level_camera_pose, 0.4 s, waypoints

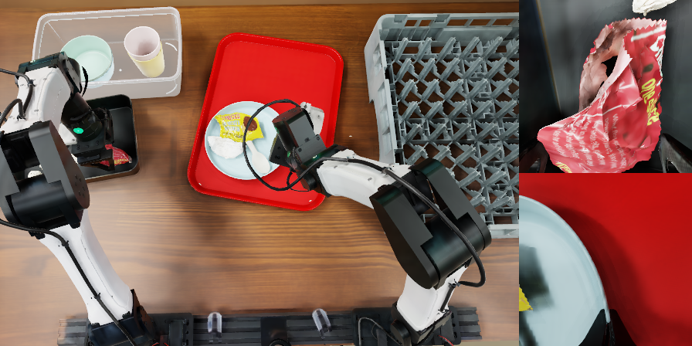R 62 892 365, -18 83 53, 93 32 -18, 3. L -321 876 341, 15 97 -19, -19 22 96, 69. Camera 914, 0 95 32, 100 0 0
R515723341482583553593532482003 L420719335515597481481522596069

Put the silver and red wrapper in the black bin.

R515723341482583553593532482000 L419713336515597481481522596070
